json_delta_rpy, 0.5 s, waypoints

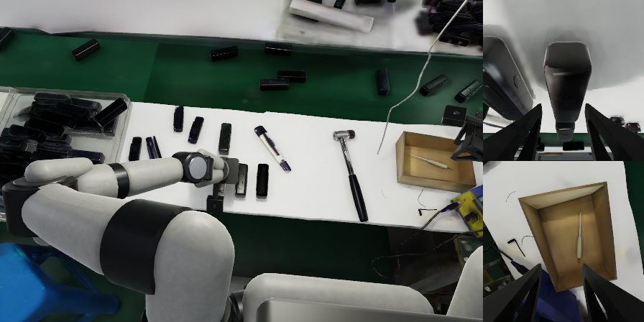R 449 -392 155, 8 19 -98, 95 -33 1, 44. L 388 194 35, 41 0 -91, -2 100 -1, 47. Camera 5 99 878, 44 5 -90, 10 -99 0

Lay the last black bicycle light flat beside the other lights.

{"right": {"position": {"x": 0.1, "y": -0.3, "z": 0.1}, "rotation": {"roll": -0.1, "pitch": -0.1, "yaw": 0.0}, "grip": 0.50}, "left": {"position": {"x": -19.6, "y": 82.0, "z": 59.1}, "rotation": {"roll": 0.0, "pitch": 0.9, "yaw": 0.7}, "grip": 0.48}}
